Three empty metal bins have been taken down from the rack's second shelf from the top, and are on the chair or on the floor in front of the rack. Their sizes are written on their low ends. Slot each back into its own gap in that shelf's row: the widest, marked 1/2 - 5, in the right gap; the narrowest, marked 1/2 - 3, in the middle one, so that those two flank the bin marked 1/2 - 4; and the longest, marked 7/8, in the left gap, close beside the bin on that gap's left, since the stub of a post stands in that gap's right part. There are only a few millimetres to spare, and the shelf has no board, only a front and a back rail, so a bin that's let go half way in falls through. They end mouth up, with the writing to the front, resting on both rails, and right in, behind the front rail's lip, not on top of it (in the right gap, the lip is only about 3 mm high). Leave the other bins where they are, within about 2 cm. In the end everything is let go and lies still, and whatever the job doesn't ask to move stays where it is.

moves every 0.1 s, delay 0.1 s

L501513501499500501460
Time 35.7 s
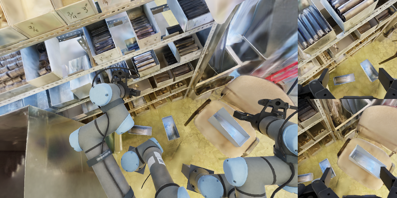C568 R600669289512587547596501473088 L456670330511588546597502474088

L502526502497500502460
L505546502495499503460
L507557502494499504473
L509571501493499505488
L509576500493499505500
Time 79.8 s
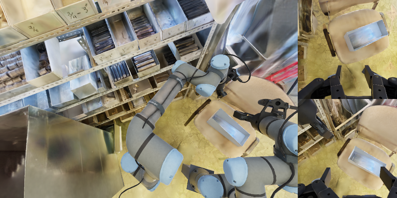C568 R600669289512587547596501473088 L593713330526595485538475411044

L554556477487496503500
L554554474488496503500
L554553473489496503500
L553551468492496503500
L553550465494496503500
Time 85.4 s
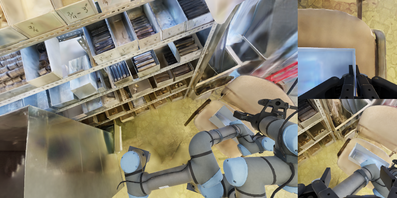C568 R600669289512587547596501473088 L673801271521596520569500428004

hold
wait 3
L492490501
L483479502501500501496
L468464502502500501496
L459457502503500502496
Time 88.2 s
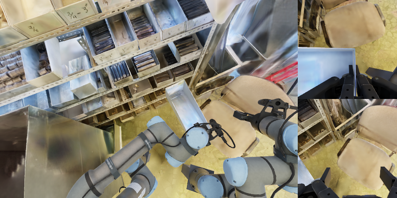C568 R600669289512587547596501473088 L553702273538591516540499408004

L441446503500505496496
L442444503500506498496
L443442501499508501496
L444442499498509504496
L445441497497509505496
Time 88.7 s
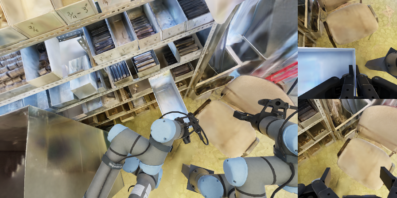C568 R600669289512587547596501473088 L526677273540591510529498404004

L445441496496509507496
L444441495494510507496
L444442494493510508496
L442444494492509507496
L441446494491508507496
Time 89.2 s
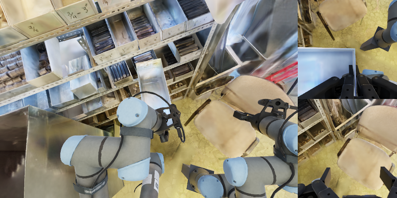C568 R600669289512587547596501473088 L500650271529596496515492401004

L437450495491504507496
L435453495490502506496
L430459494491497506496
L427464494492494505496
L424472492495489506496
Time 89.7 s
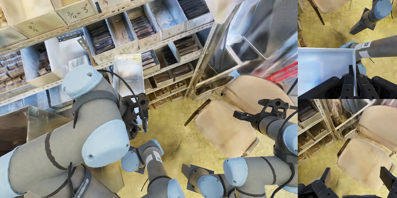C568 R600669289512587547596501473088 L469629268519597482516479403004

L423478491496487505496
L421488488499488501496
L420495487502490498496
L421506486510499493496
L422513486516506490496
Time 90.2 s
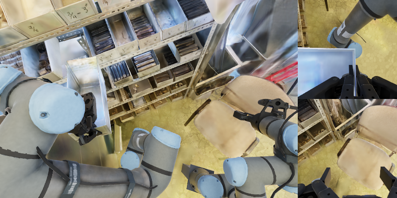C568 R600669289512587547596501473088 L433623263521597486531480407004

L433517487521512489496
L443516487522513491496
L460512489519512495496
L470509490515509498496
L485505495508504499496
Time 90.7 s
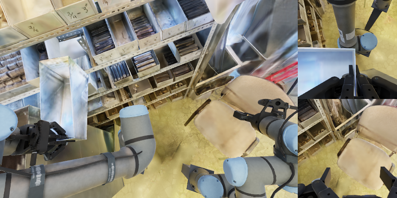C568 R600669289512587547596501473088 L409630258532594510511507401004

L493502498503501499496
hold
hold
hold
hold
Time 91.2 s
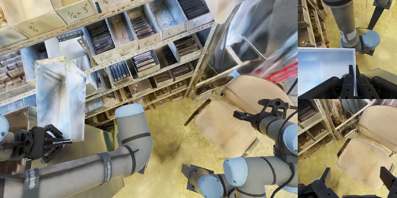C568 R600669289512587547596501473088 L408630258533594512510509401004

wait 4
L503499513500498501496
L507498525500495501496
L511498539501492501496
L512498543501491501496
L510500551501490501496
L507501555501489500496
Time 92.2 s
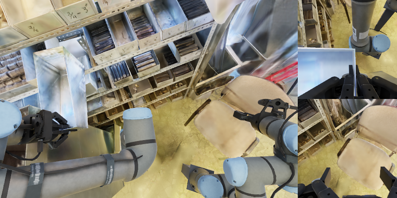C568 R600669289512587547596501473088 L412629274530594517522510403004

L501502558502489500496
L496501558502490500496
L489502557502494501496
L485502556502496501496
L481502554
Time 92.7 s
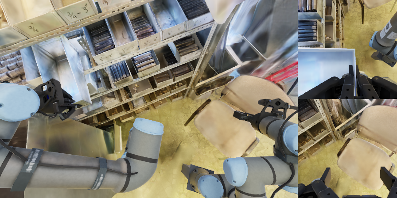C568 R600669289512587547596501473088 L410630300527594523534513407004

L480501554502499500496
L479501554
L479501555
L480501554502501501496
L480502553505500502496
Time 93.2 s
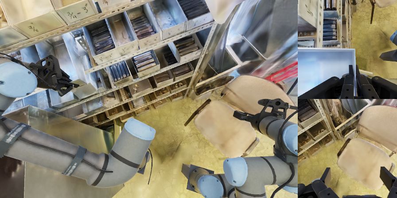C568 R600669289512587547596501473088 L401631326526593526535515408004

L483502546508500504496
L485501538510500504496
L489501528509501504496
L491501523508500503496
L496503513504500502496
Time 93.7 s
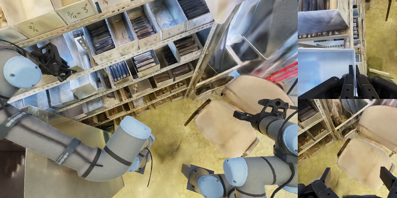C568 R600669289512587547596501473088 L394631343521590538533530410004

L499504506
L500508502
L500511501
L500508501
L501503500
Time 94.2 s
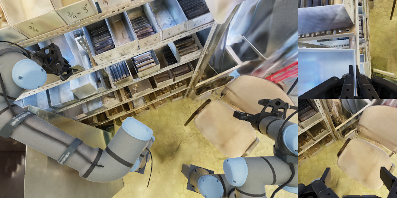C568 R600669289512587547596501473088 L394635344521590539533531411004

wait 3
L501502497499500499496
L502504495
L501503497499500499536
L499501502500500500536
L498499504501500501536
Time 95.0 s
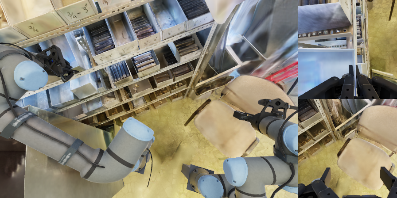C568 R600669289512587547596501473088 L394635344522590538533530411016

L498499504502500501523
L498498504503500501512
L498498505
L496487497504500502509
L494476490506500502509
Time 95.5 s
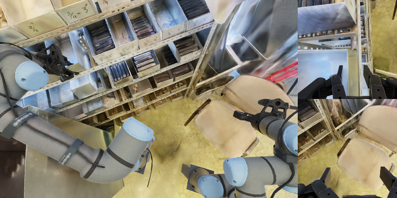C568 R600669289512587547596501473088 L393634346520589542533534412040

L492463483508500503508
L492459481508500503500
L498467471505500502500
L505479462
L510491462
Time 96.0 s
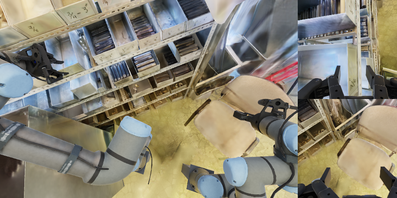C568 R600669289512587547596501473088 L391619334518585550532543416049

L510495467
L507499482
L503500493
hold
hold
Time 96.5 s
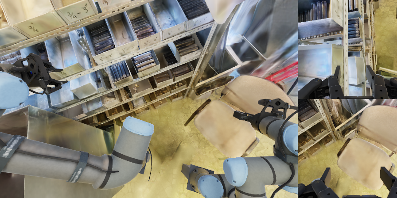C568 R600669289512587547596501473088 L394618326517585550532543416049

hold
hold
hold
hold
hold
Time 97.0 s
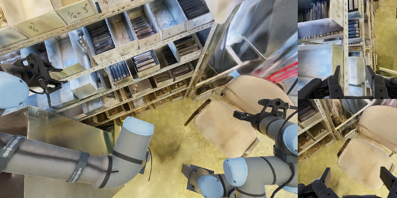C568 R600669289512587547596501473088 L394618326517585550532543416049

hold
hold
hold
hold
hold
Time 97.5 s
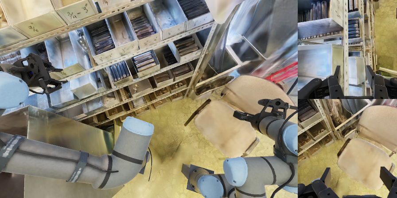C568 R600669289512587547596501473088 L394618326517585550532543416049

done
